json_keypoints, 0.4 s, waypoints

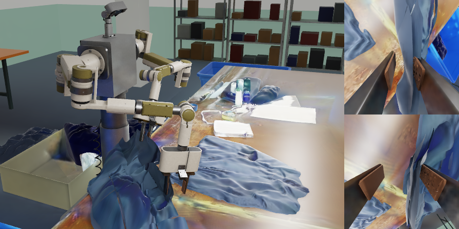R 534 -524 136, -13 -10 -99, -76 -63 16, 65. L 295 -256 195, -3 -50 -87, -66 -64 39, 25. Camera 940 -1679 883, -32 88 -34, 94 34 0
{"right": {"points": [549.5, -512.1, 254.2, 566.4, -497.1, 128.9, 502.1, -550.9, 142.6]}, "left": {"points": [298.5, -195.6, 298.5, 279.8, -269.9, 203.4, 309.5, -241.4, 185.8]}}

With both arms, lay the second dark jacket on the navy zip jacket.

{"right": {"points": [551.1, -512.8, 251.7, 542.5, -519.0, 131.7, 527.2, -531.5, 135.2]}, "left": {"points": [296.0, -194.5, 297.5, 284.8, -261.2, 197.9, 298.2, -248.7, 190.0]}}
